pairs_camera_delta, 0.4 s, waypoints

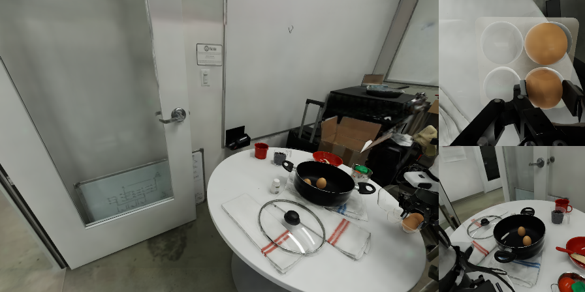R 733 288 671, -1 88 47, 43 43 -80, 40. Camera 602, 2 -88 -47

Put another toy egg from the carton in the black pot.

position x=-8 y=-117 z=-59 rotation rx=-0.1 ry=-0.1 rz=+0.1 grip=-40
